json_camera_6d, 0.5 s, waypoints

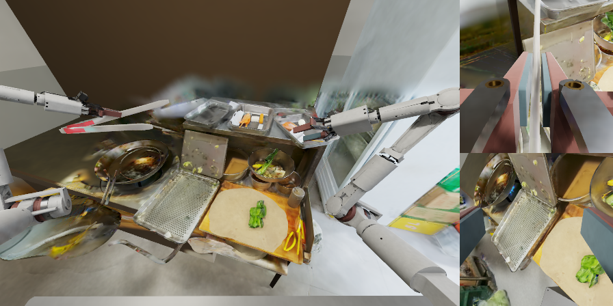R 248 -65 556, -68 15 72, 72 30 62, 70. L -464 -161 638, 62 2 78, 69 45 -56, 7. Base. Head 0 38. Camera 782, 0 -78 -62
{"right": {"position": [0.248, -0.065, 0.556], "rotation": [0.124, -0.941, 0.315, 0.725, 0.303, 0.619], "gripper": 0.070}, "left": {"position": [-0.464, -0.161, 0.638], "rotation": [0.367, -0.891, -0.269, 0.692, 0.454, -0.561], "gripper": 0.007}, "base": [0.000, 0.000, 0.000], "head": [0.000, 0.663]}

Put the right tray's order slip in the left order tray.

{"right": {"position": [0.255, -0.086, 0.549], "rotation": [0.124, -0.941, 0.315, 0.725, 0.303, 0.619], "gripper": 0.069}, "left": {"position": [-0.464, -0.161, 0.638], "rotation": [0.362, -0.890, -0.275, 0.694, 0.455, -0.558], "gripper": 0.000}, "base": [0.000, 0.000, -0.001], "head": [0.000, 0.660]}
